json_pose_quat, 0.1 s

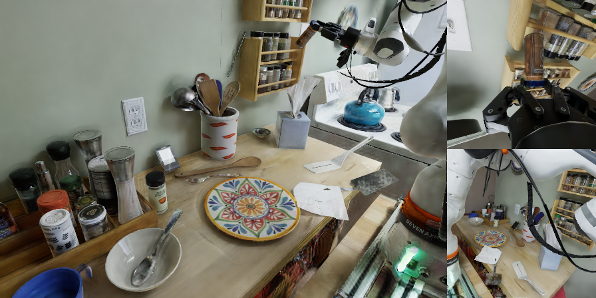R 573 -425 473, 88 37 29, -31 92 -24, 50. Camera 24 616 467, 64 -62 -46, -69 -73 3
{"arm": {"position": [0.573, -0.425, 0.473], "rotation": [0.800, -0.190, 0.566, 0.060], "gripper": 0.050}}

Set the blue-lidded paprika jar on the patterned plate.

{"arm": {"position": [0.542, -0.411, 0.470], "rotation": [0.769, -0.201, 0.605, 0.054], "gripper": 0.010}}
